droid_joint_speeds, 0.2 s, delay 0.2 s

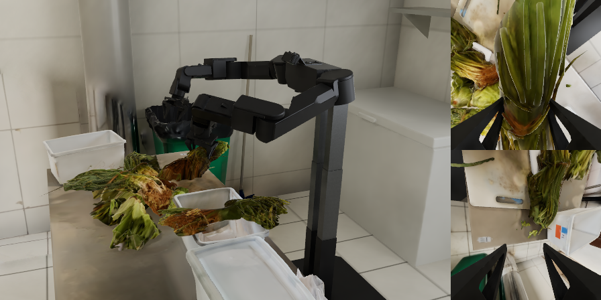R joints -73 62 70 -78 -8 68 9, 502 -398 215, 39 22 -90, 90 12 42, 62. L joints 78 -21 -71 67 18 -89 -24, 506 87 203, 1 -23 -97, -73 66 -16, 63. Camera 987 1685 833, -32 -88 -34, -94 34 0

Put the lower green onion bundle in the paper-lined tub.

[0.00, -0.13, 0.03, 0.03, -0.15, 0.00, 0.19, 0.38, 0.64, -0.21, -1.36, 0.11, -0.91, 0.96, 1.73, 0.76]
